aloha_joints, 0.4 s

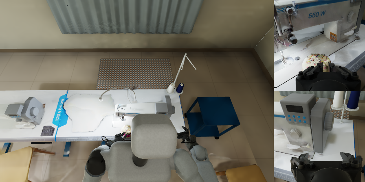R joints 43 -61 -107 137 40 -21 -17, 286 -334 177, 76 21 -62, 26 -96 -1, 89. L joints 106 -69 -28 -125 3 14 26, 281 87 80, 66 -56 -50, -65 -76 0, 16. Camera -116 31 1414, 53 -3 -85, -2 -100 2
[1.858, -1.203, -0.485, -2.173, 0.060, 0.238, 0.449, 0.18, 0.746, -1.069, -1.876, 2.398, 0.702, -0.361, -0.291, 1.00]

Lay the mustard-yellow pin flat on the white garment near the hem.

[1.832, -1.212, -0.467, -2.148, 0.069, 0.239, 0.444, 0.17, 0.746, -1.069, -1.876, 2.398, 0.702, -0.361, -0.291, 1.00]
